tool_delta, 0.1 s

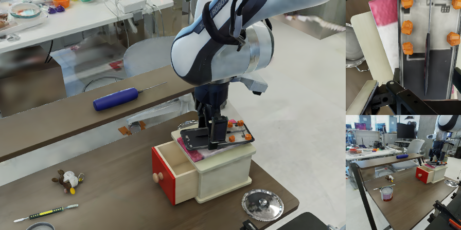R 82 595 697, -1 100 -3, 23 -3 -97, 74. Camera 732, 0 60 80, 100 0 0

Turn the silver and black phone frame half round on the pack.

R498497488503501553489
